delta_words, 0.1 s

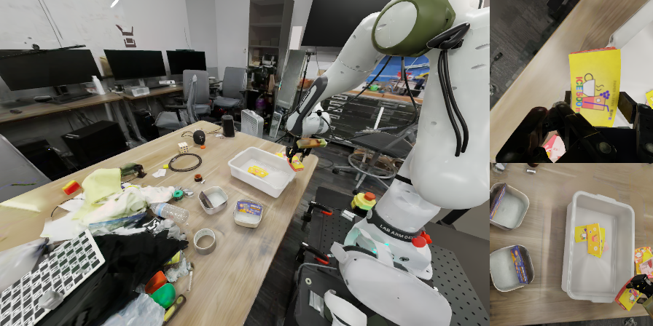R 312 531 762, 0 100 1, -99 0 -15, 58. Camera 657, 2 59 81, 100 -3 0

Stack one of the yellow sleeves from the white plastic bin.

R left 1 up 1 away 2 tipaway 0 close 12
